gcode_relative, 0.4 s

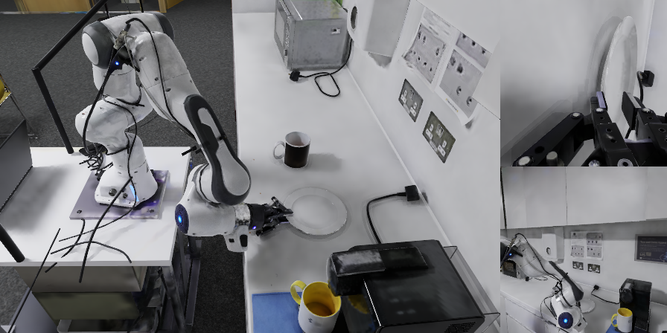R 524 -275 31, 79 41 -46, 42 19 89, 24. Camera 409 -950 819, 1 75 -66, 100 -1 0

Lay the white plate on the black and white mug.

G91 G1 X-0.2 Y-0.5 Z0.2 A0.0 B0.0 C0.0 S24.0
